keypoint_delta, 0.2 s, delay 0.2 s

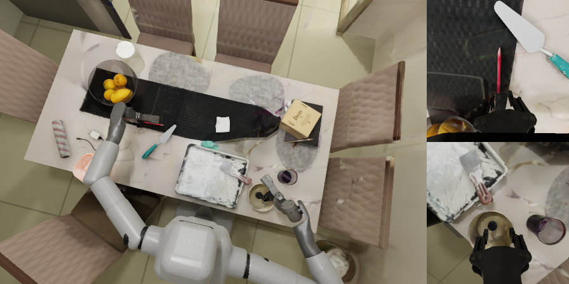R 273 1196 -61, -20 94 28, 82 0 57, 51. L -409 1283 335, 9 99 8, -8 9 -99, 30. Camera 1354, 0 99 16, 100 0 0

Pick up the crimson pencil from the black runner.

R500499500497500498504500503 L506517509486499500490502491
